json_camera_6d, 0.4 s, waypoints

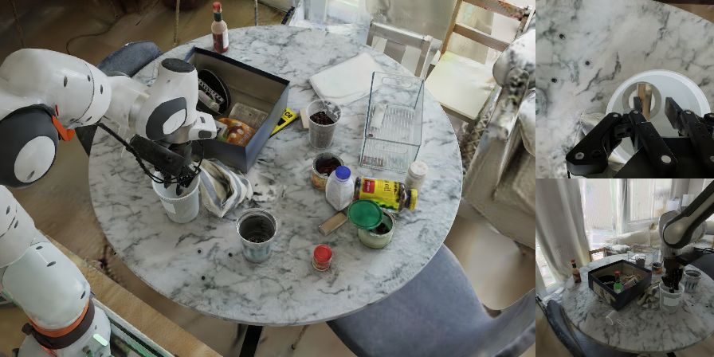R -229 20 1381, -14 73 67, -84 -44 31, 32. Camera 1266, 0 -58 -82
{"arm": {"position": [-0.229, 0.020, 1.381], "rotation": [-0.524, 0.517, -0.677, -0.840, -0.442, 0.314], "gripper": 0.032}}

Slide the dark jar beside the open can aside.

{"arm": {"position": [-0.125, -0.030, 1.365], "rotation": [-0.322, 0.645, -0.693, -0.943, -0.287, 0.171], "gripper": 0.032}}
